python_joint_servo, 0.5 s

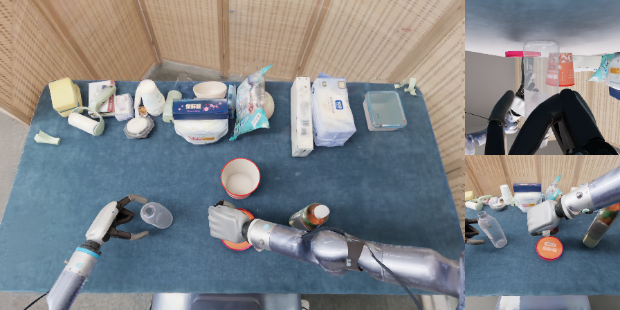R joints 59 -78 26 -105 -4 8 -140, 330 -21 80, -1 -18 -98, 11 98 -18, 30, tips -27 95 122, -38 127 135, -34 79 81, -47 80 67, -56 85 47. L joints -14 -83 -5 -89 82 63 -26, 331 227 76, 17 -97 -15, 98 17 -1, 75, tips 28 77 133, 40 145 136, 33 86 75, 49 85 63, 61 85 46. Camera 231 -14 828, 36 0 -93, 3 -100 1
right.servo_j([1.031, -1.361, 0.462, -1.828, -0.072, 0.144, -2.443])
right.gripper.move(0.030)
right.move_thumb(-0.027, 0.095, 0.122)
right.move_index(-0.038, 0.127, 0.135)
right.move_middle(-0.034, 0.079, 0.081)
right.move_ring(-0.047, 0.080, 0.067)
right.move_little(-0.056, 0.085, 0.047)
left.servo_j([-0.245, -1.451, -0.086, -1.557, 1.437, 1.100, -0.456])
left.gripper.move(0.075)
left.move_thumb(0.028, 0.077, 0.133)
left.move_index(0.040, 0.145, 0.136)
left.move_middle(0.033, 0.086, 0.075)
left.move_ring(0.049, 0.085, 0.063)
left.move_little(0.061, 0.085, 0.046)

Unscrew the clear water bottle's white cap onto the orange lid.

right.servo_j([0.854, -1.536, 0.480, -1.676, -0.213, 0.109, -2.488])
right.gripper.move(0.000)
right.move_index(-0.038, 0.128, 0.135)
left.servo_j([-0.236, -1.425, -0.068, -1.513, 1.473, 1.112, -0.522])
left.gripper.move(0.082)
